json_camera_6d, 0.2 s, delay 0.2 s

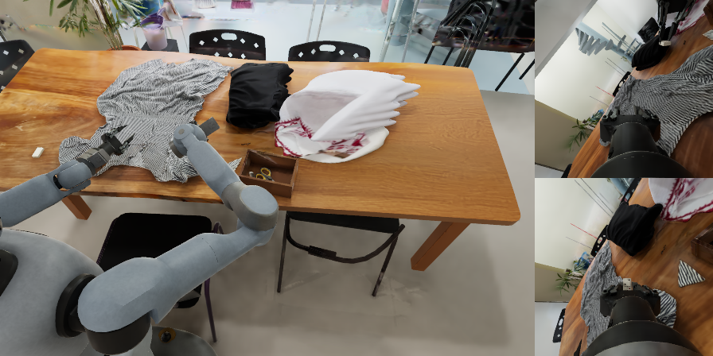R -259 -182 1279, -10 -23 97, 53 81 25, 25. L -533 -184 1289, 29 -60 74, 51 75 41, 39. Camera 1035, 0 -61 -80
{"right": {"position": [-0.259, -0.182, 1.279], "rotation": [0.840, -0.541, -0.045, 0.533, 0.808, 0.250], "gripper": 0.025}, "left": {"position": [-0.533, -0.184, 1.289], "rotation": [0.809, -0.262, -0.527, 0.513, 0.752, 0.413], "gripper": 0.039}}

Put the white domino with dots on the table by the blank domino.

{"right": {"position": [-0.309, -0.199, 1.290], "rotation": [0.874, -0.485, -0.045, 0.469, 0.813, 0.346], "gripper": 0.013}, "left": {"position": [-0.500, -0.190, 1.290], "rotation": [0.833, -0.191, -0.520, 0.456, 0.768, 0.449], "gripper": 0.040}}
